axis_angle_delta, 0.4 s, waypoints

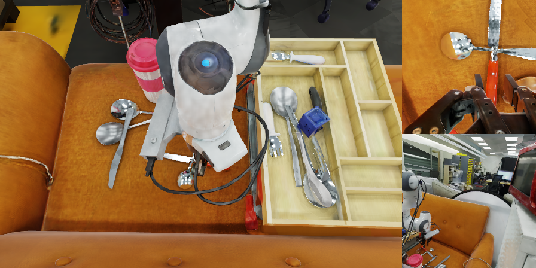R 548 24 50, -4 1 -100, -93 37 4, 31. Camera 776 -18 634, -45 7 -89, 17 99 0

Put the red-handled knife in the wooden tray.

position: -0.7 0.7 -1.3; rotation: 0.21 0.98 -0.02 0.8; gripper: 3.1
